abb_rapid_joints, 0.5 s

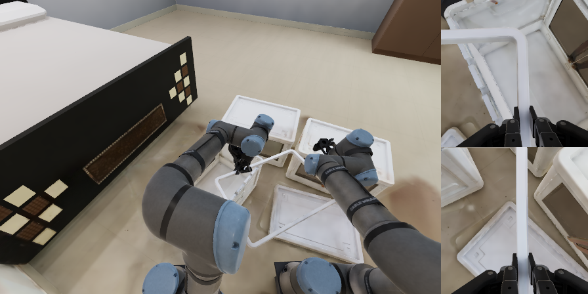R joints -98 -84 -123 -54 95 -32, 428 -423 356, 17 7 -98, 41 -91 1, 16. L joints -115 -107 -92 -85 103 -141, 446 -30 358, -13 31 -94, 91 41 1, 16. Camera -65 66 1138, 65 -2 -76, -3 -100 0
T_ROB_R: MoveAbsJ [-97.7,-84.0,-122.7,-54.3,95.2,-32.2], vmax, fine, tool0;
T_ROB_R: g_MoveTo 16.3;
T_ROB_L: MoveAbsJ [-114.7,-107.1,-92.4,-85.2,103.0,-141.0], vmax, fine, tool0;
T_ROB_L: g_MoveTo 15.9;

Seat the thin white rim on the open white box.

T_ROB_R: MoveAbsJ [-92.8,-85.9,-120.8,-54.1,94.9,-30.4], vmax, fine, tool0;
T_ROB_R: g_MoveTo 0.1;
T_ROB_L: MoveAbsJ [-111.0,-105.2,-94.5,-84.8,103.3,-139.9], vmax, fine, tool0;
T_ROB_L: g_MoveTo 0.0;
